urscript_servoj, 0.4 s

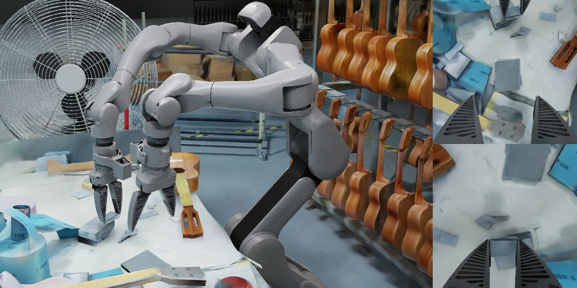R joints 51 5 -134 -63 46 -17 56, 537 38 84, 0 -1 -100, 84 54 0, 54. L joints -37 80 90 -120 -21 58 -69, 464 311 187, 6 -16 -98, -94 -34 0, 118. Base. Camera 734 1521 853, -33 -88 -34, -94 35 0
servoj([0.8951, 0.0879, -2.3471, -1.1075, 0.8067, -0.3034, 0.9729]) # right
rq_move(140) # right
servoj([-0.6463, 1.3999, 1.5752, -2.0963, -0.3677, 1.0044, -1.2024]) # left
rq_move(3) # left
set_base([0.000, 0.000, 0.0000])

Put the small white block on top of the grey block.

servoj([0.8368, 0.0851, -2.3477, -0.9515, 0.7037, -0.1065, 1.0498]) # right
rq_move(227) # right
set_base([0.000, 0.000, -0.0001])
